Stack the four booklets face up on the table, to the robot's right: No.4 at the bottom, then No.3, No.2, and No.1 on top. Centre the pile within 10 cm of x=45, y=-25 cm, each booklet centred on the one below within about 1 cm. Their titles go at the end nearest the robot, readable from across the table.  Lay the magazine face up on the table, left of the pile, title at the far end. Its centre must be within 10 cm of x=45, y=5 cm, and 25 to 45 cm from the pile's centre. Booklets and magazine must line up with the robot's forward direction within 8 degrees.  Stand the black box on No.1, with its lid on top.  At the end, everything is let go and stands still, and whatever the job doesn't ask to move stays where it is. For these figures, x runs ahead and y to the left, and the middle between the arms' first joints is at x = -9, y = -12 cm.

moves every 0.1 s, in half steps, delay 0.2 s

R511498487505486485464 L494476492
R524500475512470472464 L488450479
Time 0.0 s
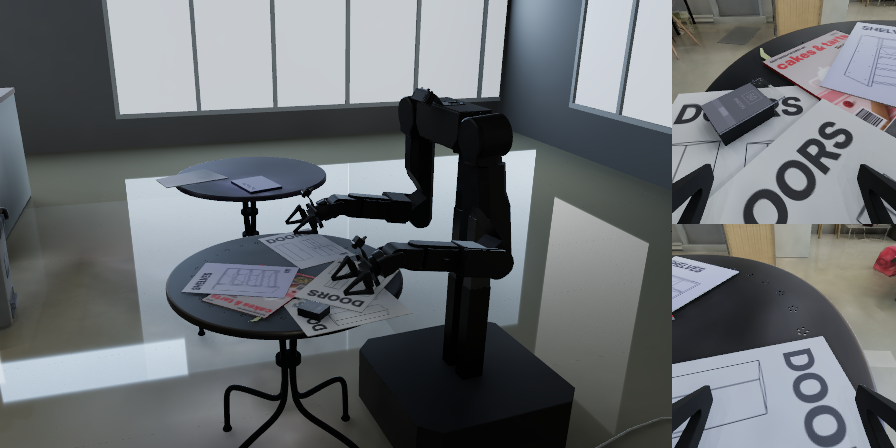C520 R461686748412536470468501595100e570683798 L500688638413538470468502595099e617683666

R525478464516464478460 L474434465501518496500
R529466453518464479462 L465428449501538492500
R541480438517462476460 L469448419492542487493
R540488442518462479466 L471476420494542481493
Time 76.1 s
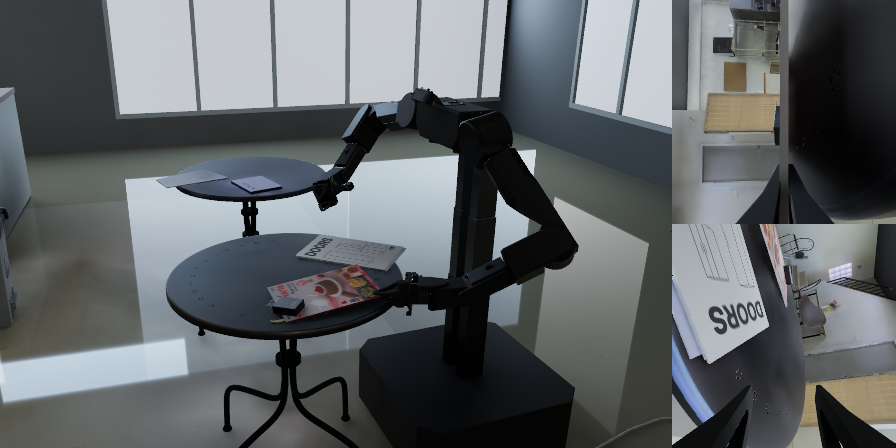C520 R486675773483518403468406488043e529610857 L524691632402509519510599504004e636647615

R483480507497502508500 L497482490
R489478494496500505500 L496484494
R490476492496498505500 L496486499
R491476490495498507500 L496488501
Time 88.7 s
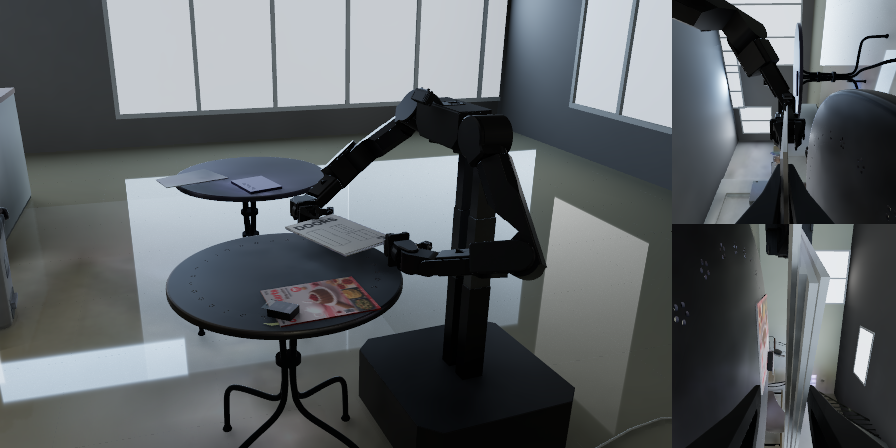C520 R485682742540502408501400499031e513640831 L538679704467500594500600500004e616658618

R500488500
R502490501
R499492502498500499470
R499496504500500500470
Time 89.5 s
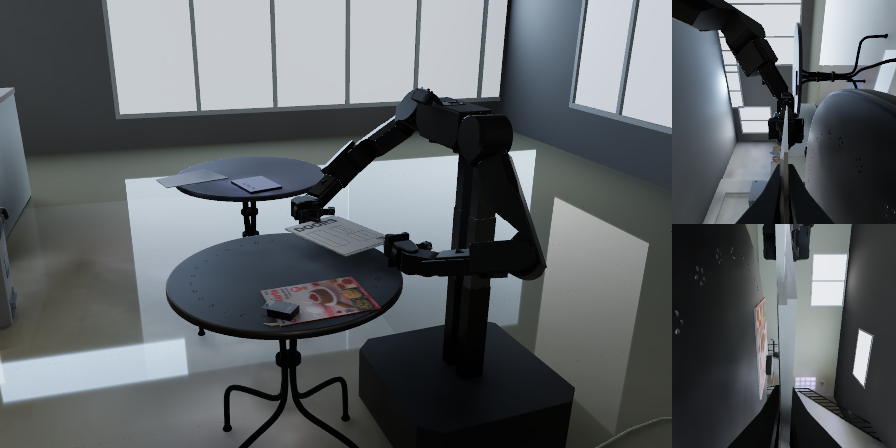C520 R485680742541500409500400500005e512639831 L538679704467501594500600500004e616658618

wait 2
L501500498500500500519
L501500496500500500519
L507500479500500500527
L515502463498500499515
R499500491502526501496 L525510437495498496509
R498498487504552501496 L528512421496498494500
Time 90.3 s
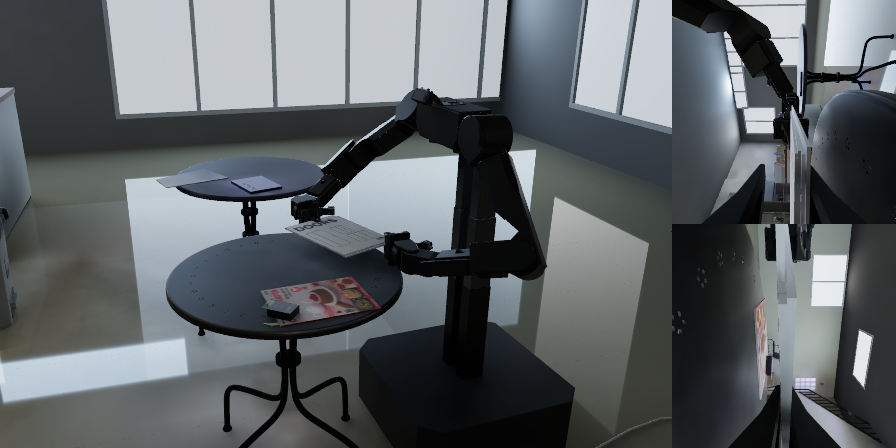C520 R485680742541501409501400500005e513639832 L538678703468498595499600502030e617657618

R518498496506552502496 L530512432496498494500
R519492490504552501496 L527508448496498494500
R519476471499552502496 L505510457495488471510
R521470465497550501496 L482516460491476448510
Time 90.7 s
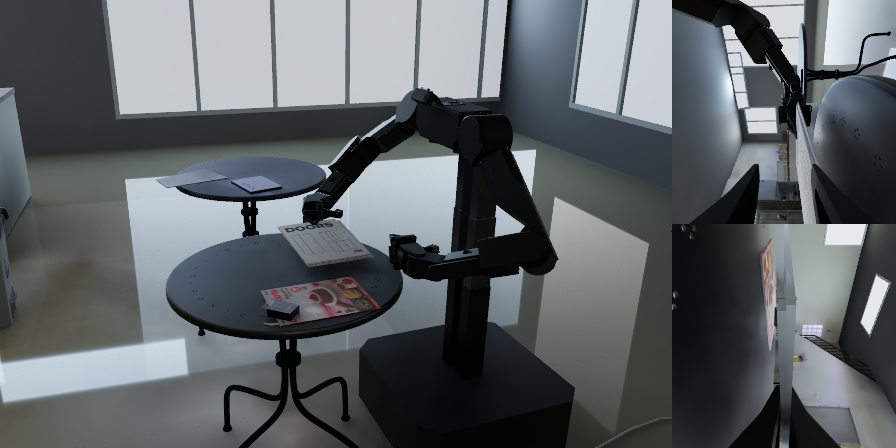C520 R481683741502507400501400493004e518637838 L541675691468498595497600501035e621649611

R523474466497550501496 L474502461492476451514
R519474464499552502496 L460488458497478454510
R520472461498552499496 L436486441496474456514
R522468450494550500496 L425488429496472458510
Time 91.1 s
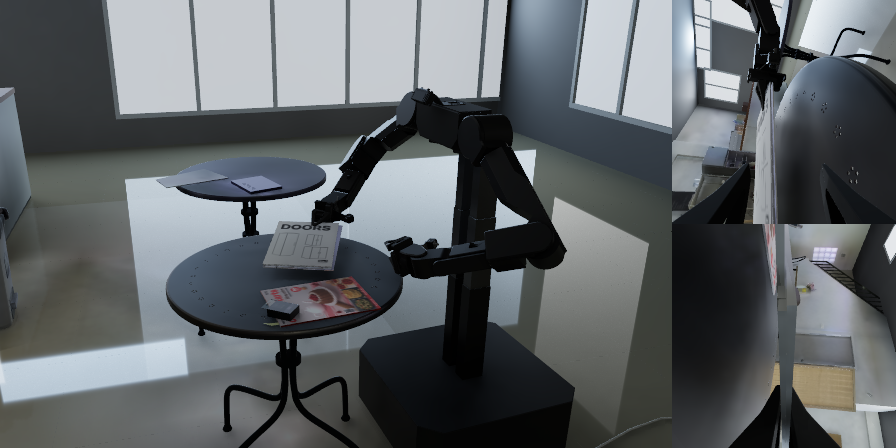C520 R480682739459511410499401488004e525639842 L537680682454515588534594502050e622641607

R523468447494550500496 L421492423499470460514
R519472452494552498497 L414498414499466460510
R515472457494554500497 L405510403500462458513
R513476458494554500496 L399508403502460458509
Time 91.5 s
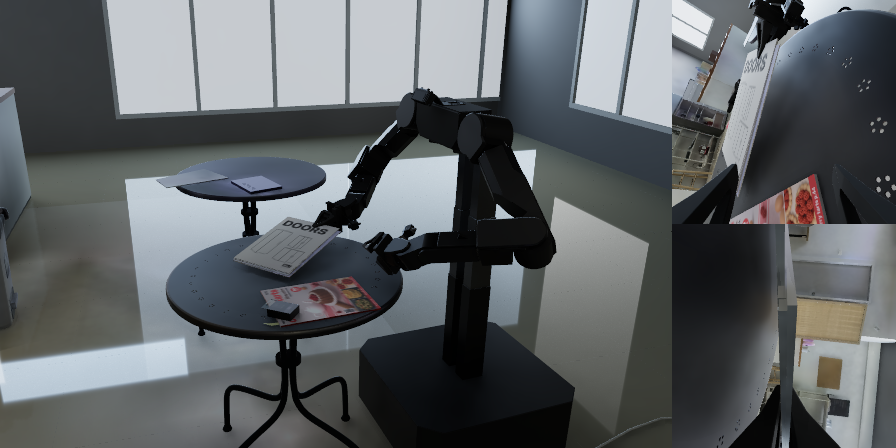C520 R481681734424515436493401485004e529649837 L522678669445532577563577513066e615637603

R512484460492554497497 L395508408506458460513
R508488465494556498497 L396508406509458463509
R506502470494544498497 L401512403510456461510
R502516475494532498497e542554424 L404516405510454461507
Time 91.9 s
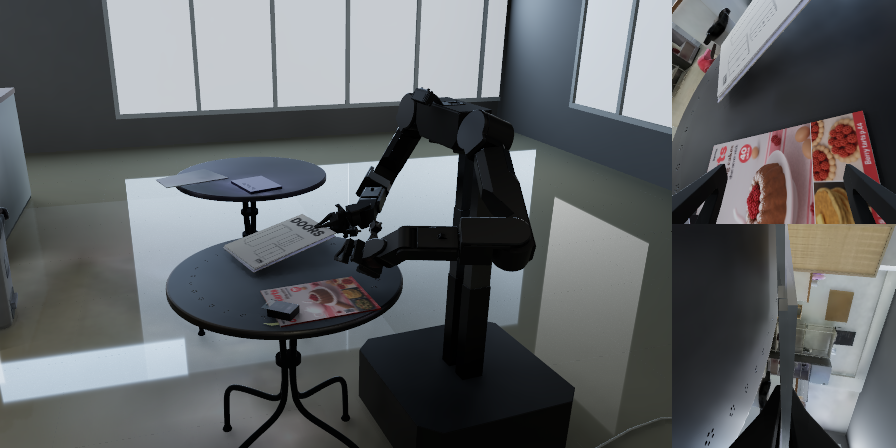C520 R482680729405515474487401489004e534665821 L504678652439549562577553534082e604637603

R498522495501518498497e535532461 L409514410511452464500
R498516499501508496497 L415516417513452462500
L425520425515452465500
R496494501 L429518430514450467500
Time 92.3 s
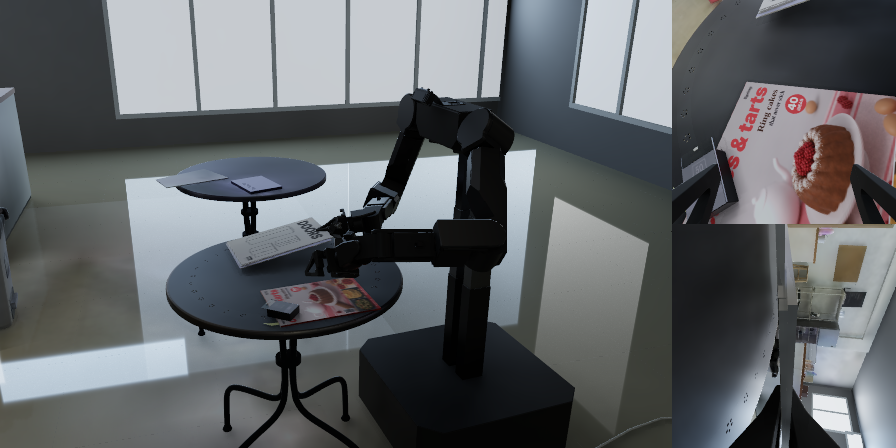C520 R484682725402517491484401494004e540674808 L485679635437562546573528562089e589639605

R498496499 L442522443516452467500
R498496499e517508495 L446518453516452467500
R498496499e517508493 L456518463511470481500
L459518471506490496500
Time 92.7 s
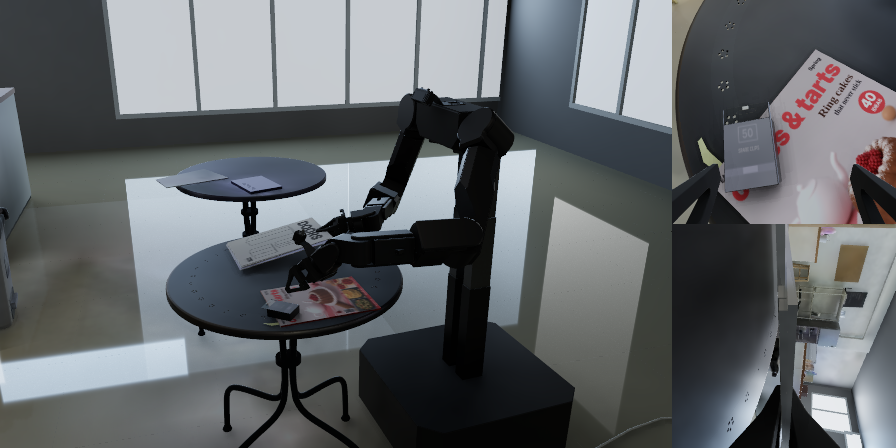C520 R483681726402516492484401494004e540674808 L472681621440574530550506586089e577639608

L482522474502496494500
L498520487500496494500
L505520504
L505518510
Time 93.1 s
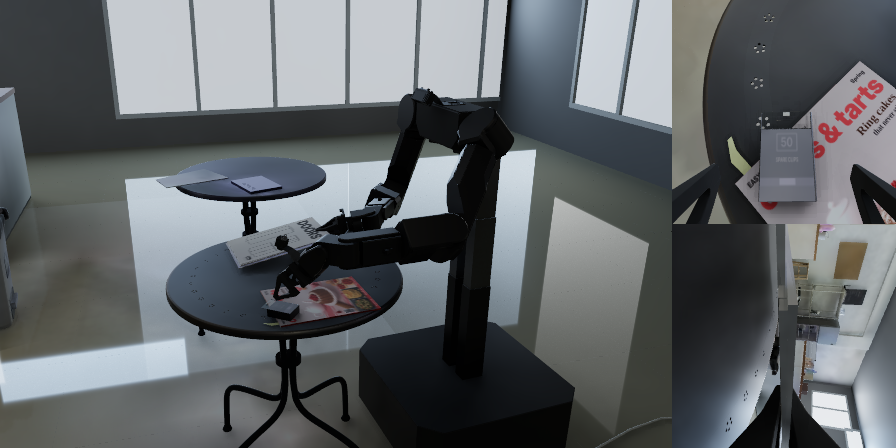C520 R483681726402516493484401495004e542675808 L465681615440576527541501591089e569637611

L505518510
L504518512
L503514510
L502508507
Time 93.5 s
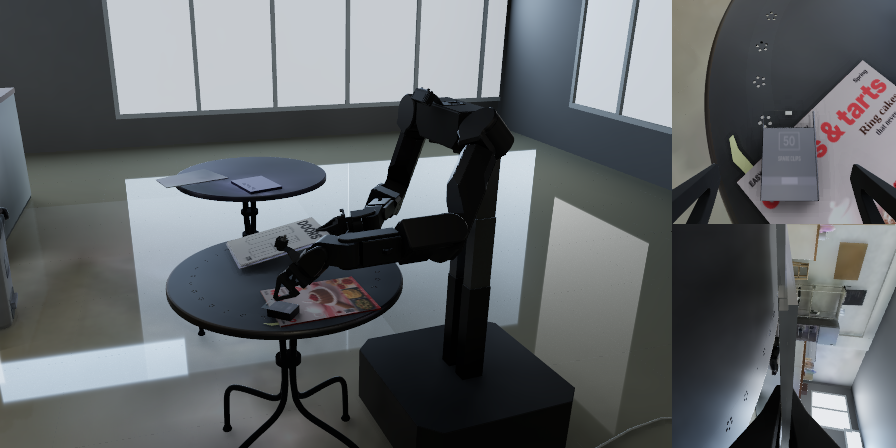C520 R483681726402516493484401494004e542675808 L465681615440576526541501591089e569637611

L504508501
L504506501
L504508501
L504506501
L504506501
hold
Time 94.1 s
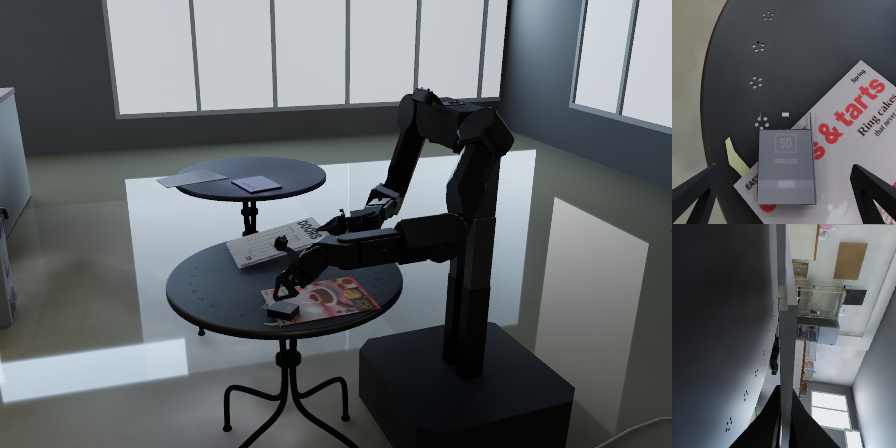C520 R483681726402516493484401494004e542675808 L465682616441576526542501591089e569638611

hold
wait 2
R500510500 L497516503
R498522499500504500497 L492534504
R500528500 L494552506503500497493
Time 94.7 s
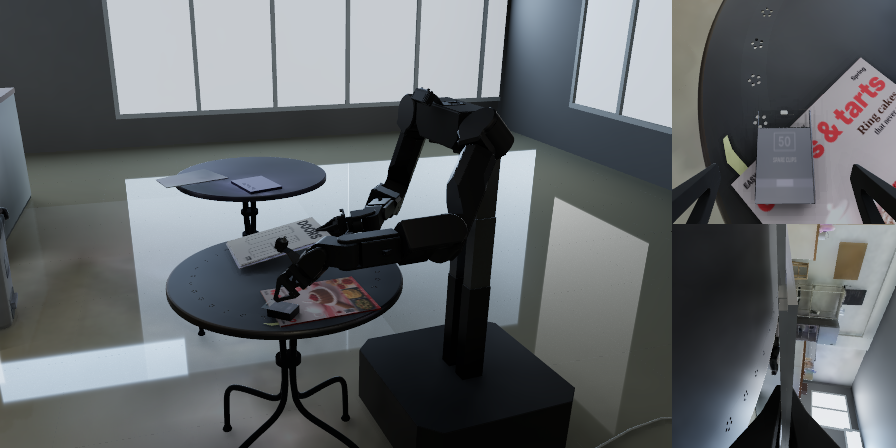C520 R483681726402516492484401495004e542676808 L465683616441576526542501591089e568638611

R500530500 L497560503503500497493
R499516502 L500548494501498498492
R499508502 L501534492
R500502500503498492514 L500516494501498498490
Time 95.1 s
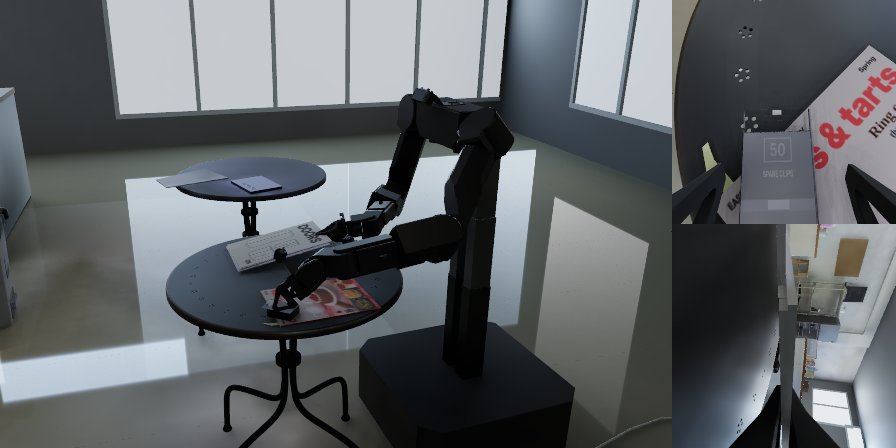C520 R483685725401516494484401495004e543676807 L464692618441576527543501590082e566639613

R498498499505498487513e504504495 L499506497501498498492
R494494498504500482520e503504491 L497498497500498500478
R497490497501502479511 L496496499500500500482
R498494493503500480512 L496496499500500500484
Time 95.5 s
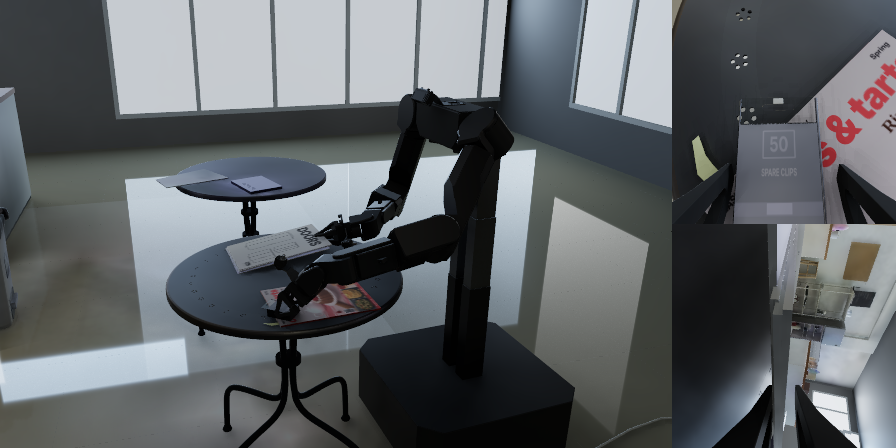C520 R482687726403523495478403489018e544677806 L464695617441576527542500591066e565639614

R495496496502500482507 L497496497502498501491
R492494493502500482507 L497486497500498500492
R490494492502500484500 L497476497500500500492
R492488493503500480500e502510471 L493462519
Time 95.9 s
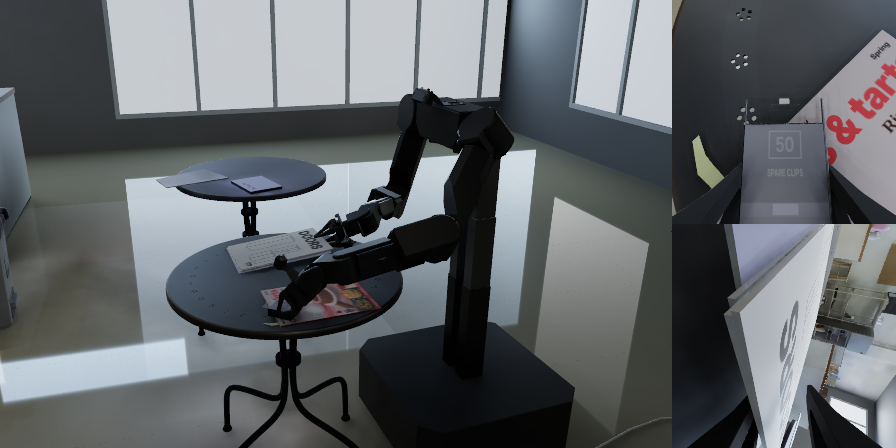C520 R483690726408540497461409484032e544677804 L464695617442577527542500591053e565640614

R493488495507500473500e505512462 L491450537
R498484493503502473500 L484440581501504509490
R499484496504502478500 L485448609502504507490
R509490503503502480500 L481456644504508508490
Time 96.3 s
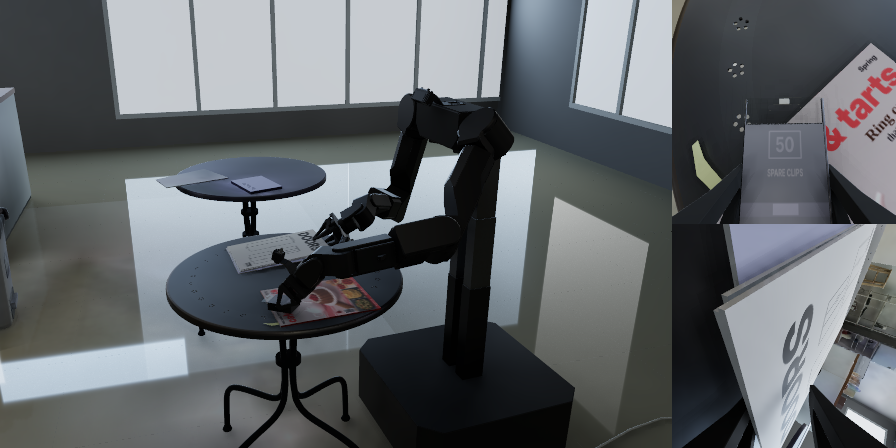C520 R483692726418557501445420478035e545679799 L464691620443579525540500592053e566641615

R520496503502500482500e540520459 L475456661503510510490
R528498506500498489500e556520469 L477462661503510510490
R538498507495502496500 L480468652502508507490
R538500513 L485478650501506504490
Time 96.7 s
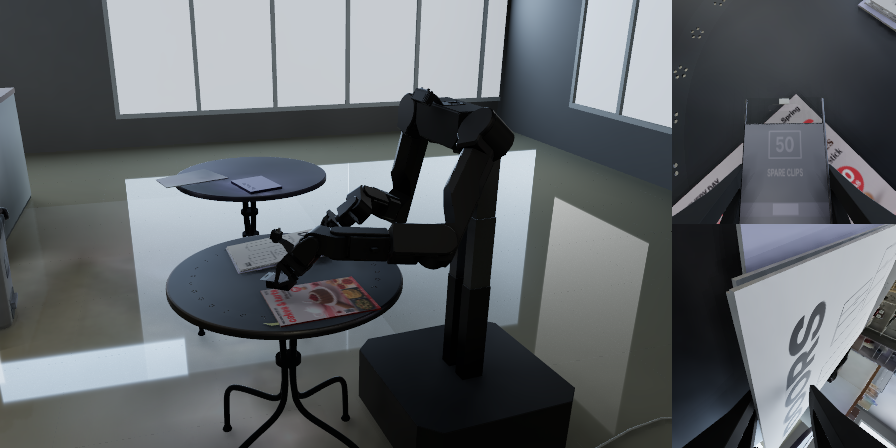C520 R485691727426567504434429475035e547681792 L460685645443578525540500591053e565649622

R529494513 L486484652501506504490
R533490514e553508495 L489490657502508505490
R540490518e564510493 L488492653503506503490
R546482508492502497500 L490498649503506503490
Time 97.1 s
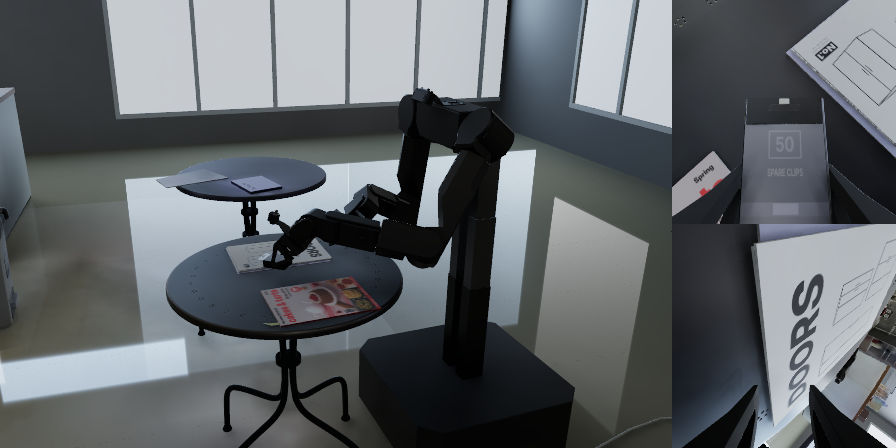C520 R491691729427568504433430475035e556683791 L456683672442577525541501591053e558656635

R535470504 L488500648503506503490
R513466530476502513500 L492510637
R500468549457502521500e545478605 L490520624
R492466605460502522500e557456656 L495534585
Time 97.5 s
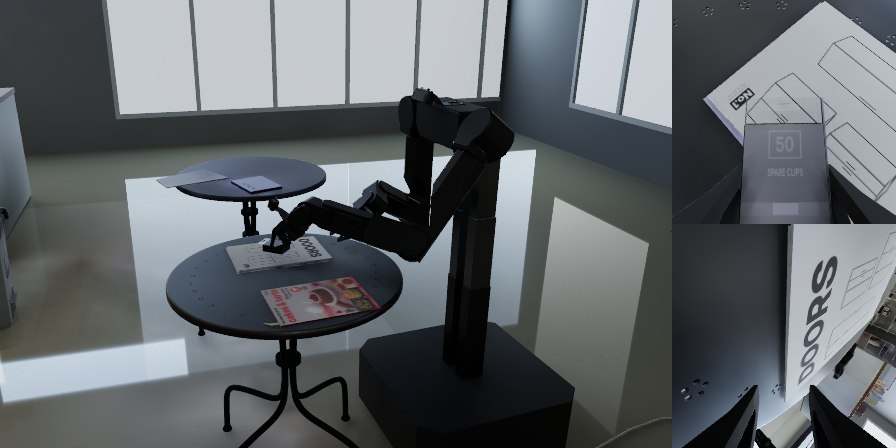C520 R498688730426567501434428480035e566684793 L453682700441576527543501590053e550661651

R491458620455500518500 L500542559
R486444631452498517505 L503544520
R488448636452498510505 L505544504
R486458631453498507500 L504538495e500496489
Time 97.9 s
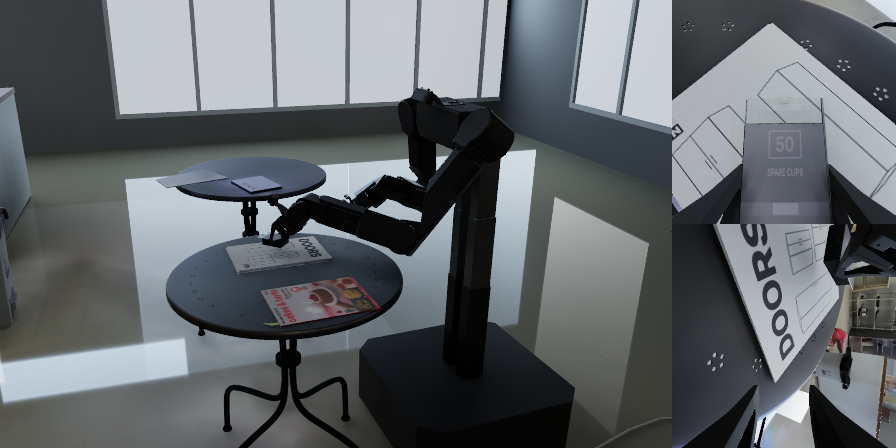C520 R496681747418553478444418510035e578675818 L451686717441575528544500590053e546662663

R486470616451494502500 L504534495e496494486
R487500591468496499500 L503522491
R487530574487500495500 L498516476
R494526534492500493500e501476522 L498510476498498499516
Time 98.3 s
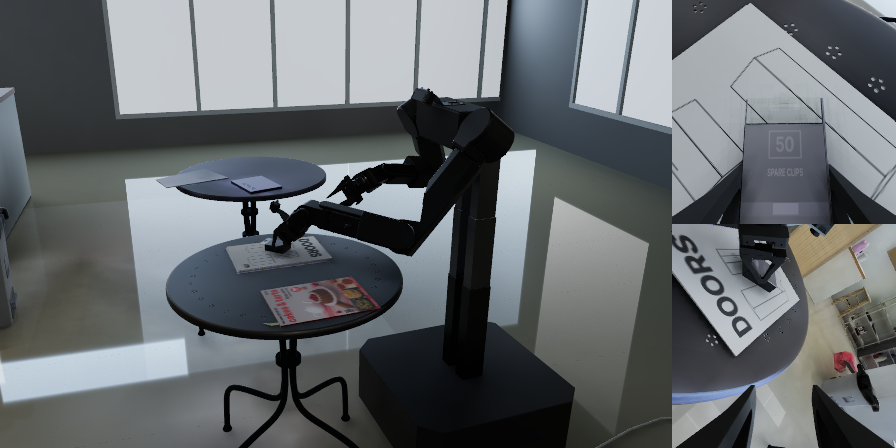C520 R494671769418534455447425539039e592658840 L452693721442576530545499589053e546662664

R493514519 L497508478496498499516
R499506502 L499506478496498499512
R500506500 L499506478
R500506500 L497504478
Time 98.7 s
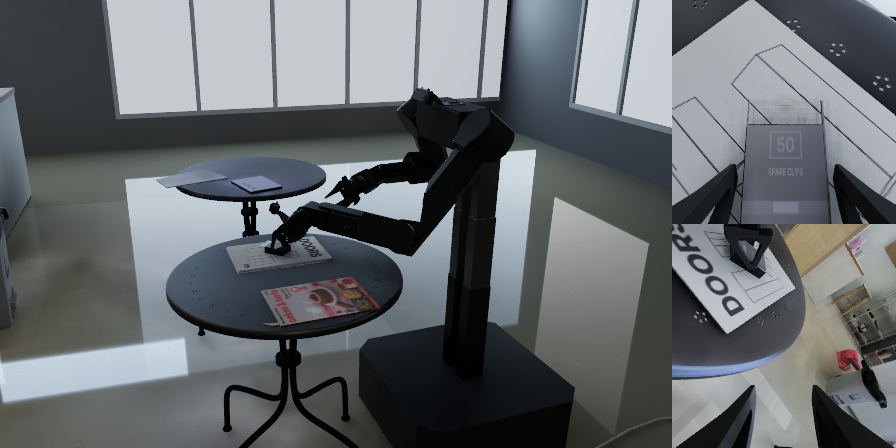C520 R493673775418533454446427543039e594653844 L452693721442576530544499590066e546662664

R500506500 L497504478
R500504500 L498504482
L497496490500498500516
L497488497500500500516
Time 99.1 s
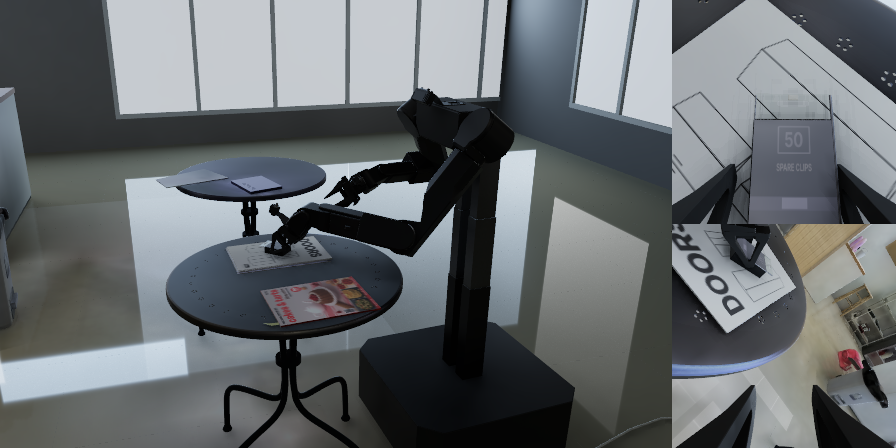C520 R492674776418534454446428543039e594652844 L452694719442576528544500590067e546662664

L501446496499500502512
L505402493501500503505
L515382488506498513500e503490463
L524388479507492517500e516500461
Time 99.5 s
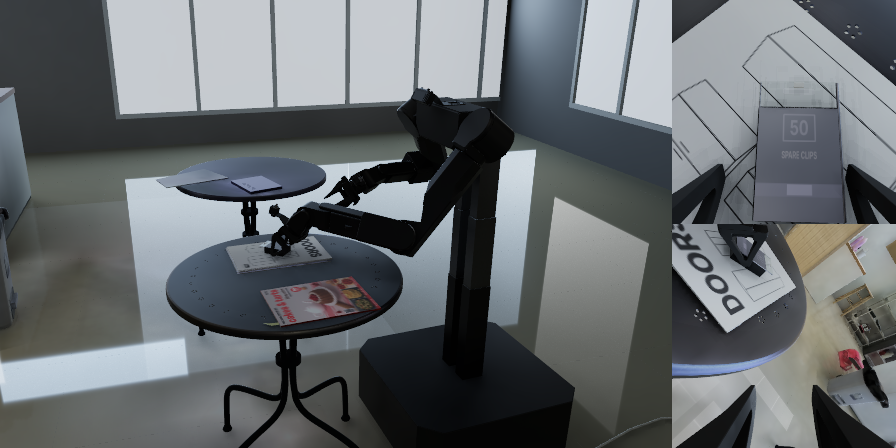C520 R492674776418534454446428543039e594652844 L454693717446580526543500590083e546662662

L568420452502492513500
L596434445504494512500
L621452439506494508500
L623456429506494508500
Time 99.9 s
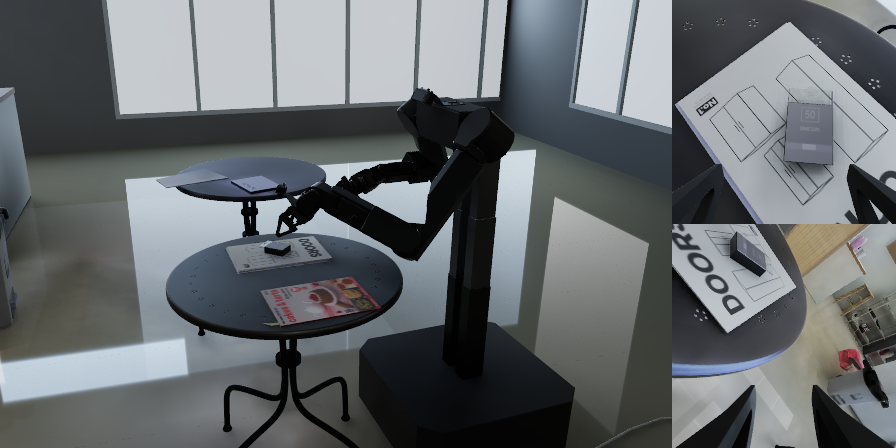C520 R492674776418534453446428543039e593652844 L461675709439576523537501593084e551662653

L620452430505496510500
L621454428505496510500
L624462431506498508500e613494419
L627464428504496508500e619480415
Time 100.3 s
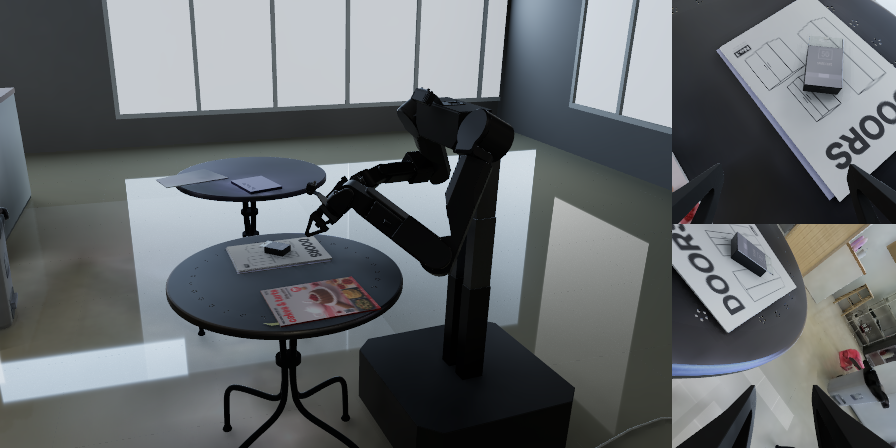C520 R492674776418534453445428543039e593652844 L484669694436574521532501595084e570667640

L627464424499496508500
L627466430502498507500
L618472438
L605474437501498504500
